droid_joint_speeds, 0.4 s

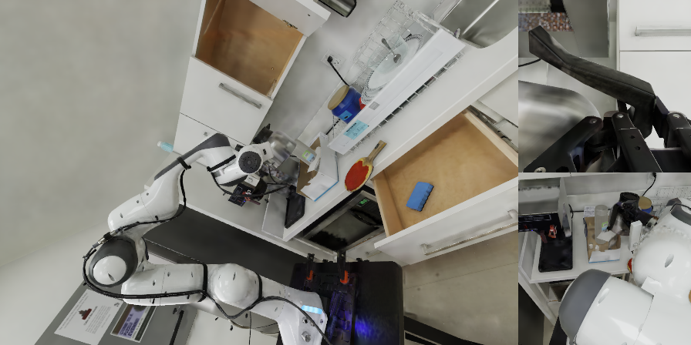R joints 0 -20 -21 -145 94 112 -40, 530 31 472, 62 78 -4, 3 3 100, 27. Camera -15 -772 544, 50 85 -15, 30 -34 -89

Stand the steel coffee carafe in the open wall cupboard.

[-0.02, 0.23, 0.04, 0.61, 0.12, 0.38, 0.32, 1.00]
